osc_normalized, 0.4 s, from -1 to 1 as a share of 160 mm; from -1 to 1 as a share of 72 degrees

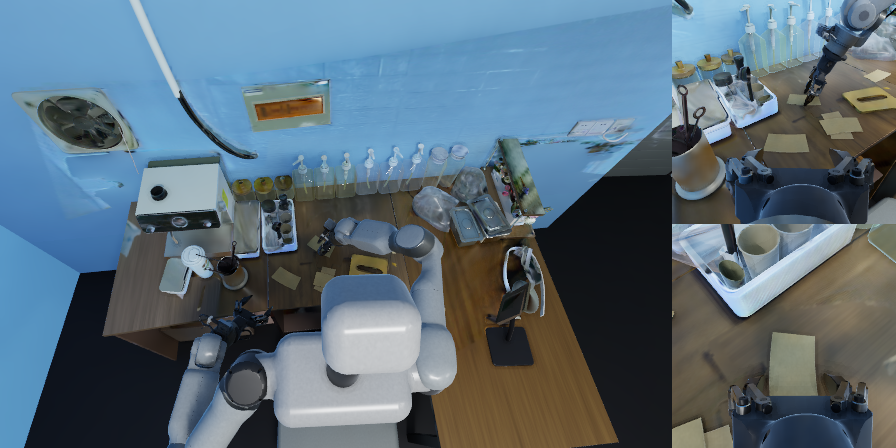R 601 43 9, 23 34 -91, 83 -56 0, 79. L 299 269 184, 71 -41 -57, -50 -87 0, 89. Camera -109 28 1485, 49 -3 -87, -4 -100 1

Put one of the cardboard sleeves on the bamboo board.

[0.001, 0.002, -0.011, 0.000, 0.001, 0.000, -0.59, 0.000, 0.000, 0.000, 0.000, 0.000, 0.000, -1.00]
